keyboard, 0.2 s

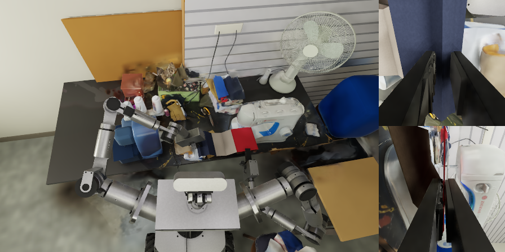R 372 1110 435, 2 0 100, 0 -100 0, 3. L 81 1089 465, 45 89 6, -88 45 -13, 15. Camera 1233, 2 88 48, 100 -2 0

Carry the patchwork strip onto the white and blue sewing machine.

R> d5 f2 w1 x2 L> d5 f5 x15
